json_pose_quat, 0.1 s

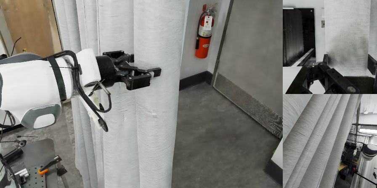R 533 -137 617, 96 20 -18, -20 98 0, 75. Camera 331 -636 962, 26 73 -64, 94 -34 0
{"arm": {"position": [0.533, -0.137, 0.617], "rotation": [0.639, -0.077, 0.763, 0.066], "gripper": 0.075}}

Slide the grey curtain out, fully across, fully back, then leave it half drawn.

{"arm": {"position": [0.520, -0.054, 0.616], "rotation": [0.640, -0.060, 0.764, 0.052], "gripper": 0.035}}
